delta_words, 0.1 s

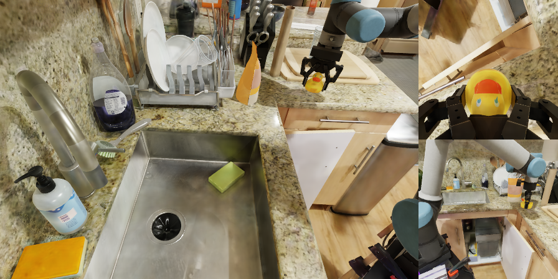R 409 437 785, 0 100 0, -88 0 47, 57. Camera 663, 2 68 73, 100 -3 0

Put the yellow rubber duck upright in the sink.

R left 51 up 19 near 52 cw 1 close 40
